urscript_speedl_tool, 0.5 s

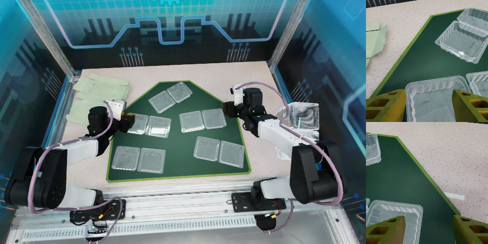R 212 695 534, -20 58 79, 96 -2 26, 44. L -246 723 497, 31 46 83, 94 -3 -33, 44. Camera 824, 0 85 53, 100 0 0

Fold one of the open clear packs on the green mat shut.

speedl(in_tool([-0.048, -0.025, -0.019, 0.14, -1.00, 0.28]), a=5) # right
rq_move(172) # right
speedl(in_tool([0.041, 0.206, 0.082, -1.10, -0.32, 0.84]), a=5) # left
rq_move(186) # left
